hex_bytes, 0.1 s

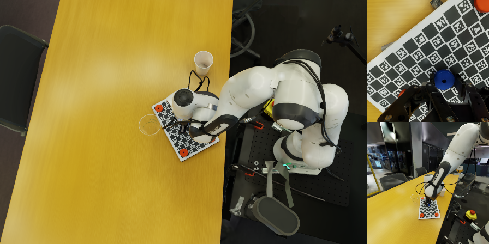R 12 1374 426, 3 100 4, -16 5 -99, 36. Camera 1404, 0 95 30, 100 0 0

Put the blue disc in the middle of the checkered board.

8057F9802800800800ED7
